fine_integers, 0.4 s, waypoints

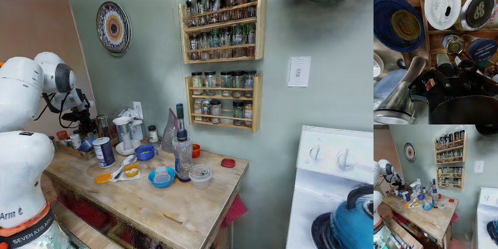R 527 557 91, 21 -1 -98, 0 100 -1, 49. Camera -70 -618 519, 77 54 -35, 54 -83 -9
52663,55697,9053,-73,29333,-84,4874

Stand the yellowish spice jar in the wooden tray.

52745,55747,8969,136,29359,-68,6343
